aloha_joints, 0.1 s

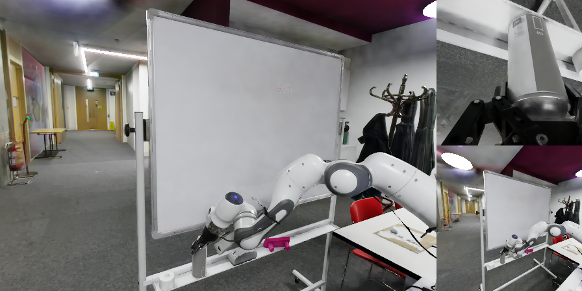R joints 27 59 7 -78 -40 165 43, 701 459 49, 50 19 -85, -37 93 0, 67. Camera -128 861 652, 86 -50 -14, -50 -87 4
[0.469, 1.037, 0.116, -1.354, -0.692, 2.882, 0.751, 0.76]

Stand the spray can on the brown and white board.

[0.446, 0.821, 0.111, -1.605, -0.712, 2.918, 0.780, 0.31]
